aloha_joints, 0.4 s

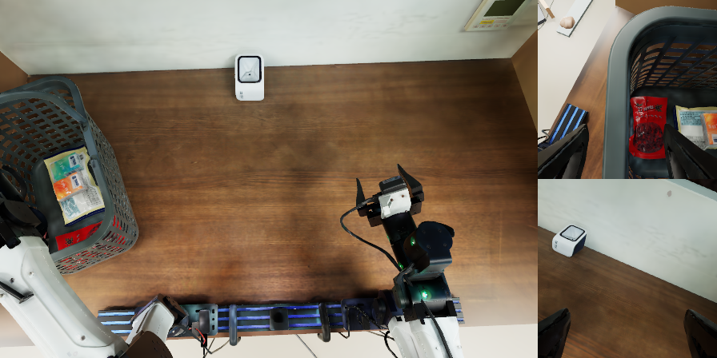R joints 2 25 16 0 -6 -19, 272 -215 247, 98 16 -14, 20 -92 33, 79. L joints 40 70 83 -85 -32 -70, 114 461 302, -16 57 -81, 91 40 10, 57. Camera 34 17 895, 35 0 -94, -3 -100 -1
[0.701, 1.226, 1.442, -1.487, -0.559, -1.215, 0.59, 0.039, 0.432, 0.276, 0.008, -0.111, -0.332, 0.83]

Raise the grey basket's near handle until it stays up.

[0.711, 1.219, 1.430, -1.466, -0.509, -1.197, 0.59, 0.039, 0.432, 0.276, 0.008, -0.111, -0.332, 0.83]
